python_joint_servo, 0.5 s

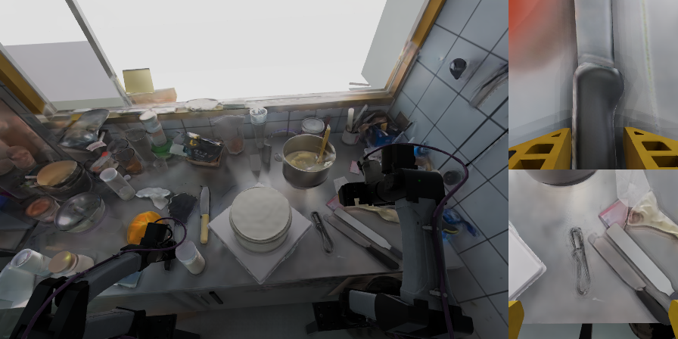R joints -14 76 97 -84 -7 -11, 267 -386 314, 47 1 -88, -1 -100 -1, 93. L joints -13 79 29 -17 -8 -17, 262 302 16, 41 5 -91, 10 -99 -1, 31. Camera -75 -54 880, 65 -2 -76, -7 -100 -3
right.servo_j([-0.241, 1.325, 1.693, -1.466, -0.115, -0.198])
right.gripper.move(0.093)
left.servo_j([-0.224, 1.383, 0.501, -0.291, -0.139, -0.300])
left.gripper.move(0.031)

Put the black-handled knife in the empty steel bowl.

left.servo_j([-0.263, 1.212, 0.488, -0.457, -0.154, -0.338])
left.gripper.move(0.000)
